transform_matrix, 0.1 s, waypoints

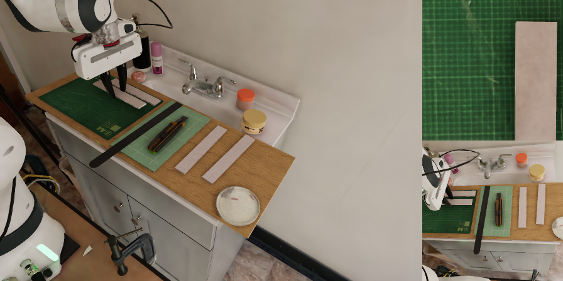R 417 152 53, 0 -2 -100, 100 -5 0, 29. Camera -36 -420 533, 63 34 -70, 53 -85 7
matrix: 0.054 0.999 0.002 0.417 0.998 -0.054 -0.021 0.152 -0.021 0.003 -1.000 0.053; gripper: 0.029

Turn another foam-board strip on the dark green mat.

matrix: 0.031 1.000 0.000 0.423 1.000 -0.031 0.003 0.153 0.003 -0.001 -1.000 0.035; gripper: 0.023
